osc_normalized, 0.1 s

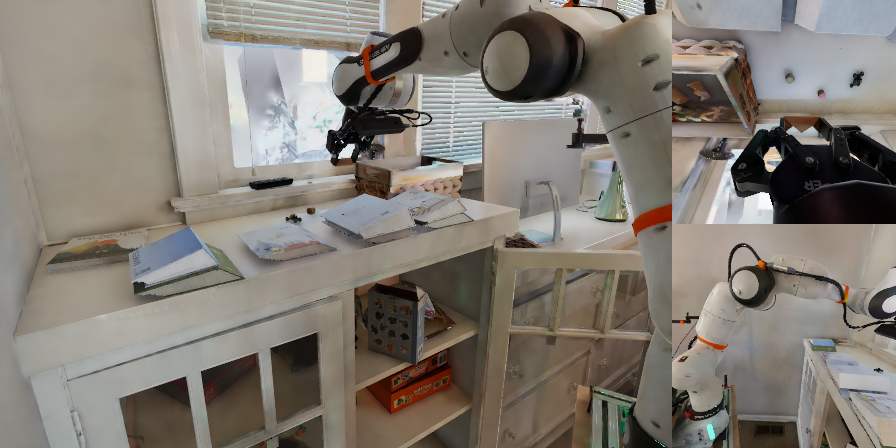R 732 -359 152, 47 -21 -86, 39 92 0, 63. Camera 127 547 277, 55 -79 -27, -82 -57 -3

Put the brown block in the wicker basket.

[-0.065, -0.177, 0.020, -0.030, -0.007, -0.015, 0.47]
